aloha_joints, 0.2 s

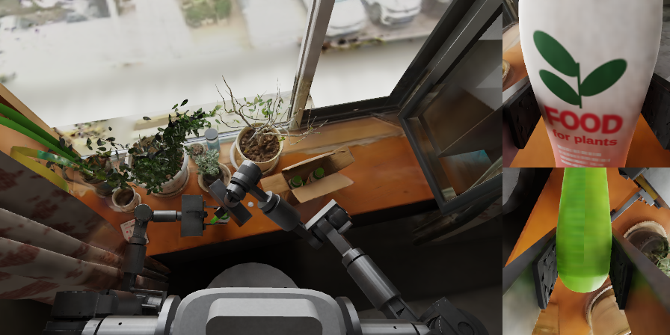R joints 157 -116 -131 -63 33 112 -75, 396 109 225, 13 16 -98, 70 69 20, 29. L joints -89 -92 94 -94 -71 82 92, 408 130 100, 10 -96 -27, -99 -6 -14, 57. Camera 71 20 1309, 42 0 -91, 1 -100 1
[-1.561, -1.614, 1.638, -1.639, -1.243, 1.428, 1.614, 0.61, 2.735, -2.022, -2.293, -1.100, 0.574, 1.955, -1.302, 0.30]

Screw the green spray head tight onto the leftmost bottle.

[-1.562, -1.615, 1.634, -1.631, -1.258, 1.429, 1.623, 0.19, 2.724, -2.022, -2.287, -1.110, 0.558, 1.954, -0.997, 0.00]
